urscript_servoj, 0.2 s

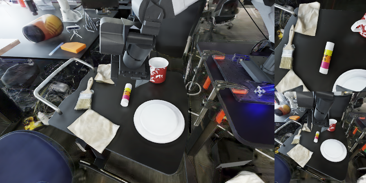R joints 19 143 120 -55 32 94, 519 119 136, 33 -45 -83, -94 -26 -23, 69. Camera 443 458 438, 8 -71 -70, -99 -11 0
servoj([0.3239, 2.4941, 2.0874, -0.9647, 0.5537, 1.6345])
rq_move(18)

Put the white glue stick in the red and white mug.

servoj([0.3275, 2.5706, 2.1450, -1.0252, 0.5442, 1.6924])
rq_move(17)
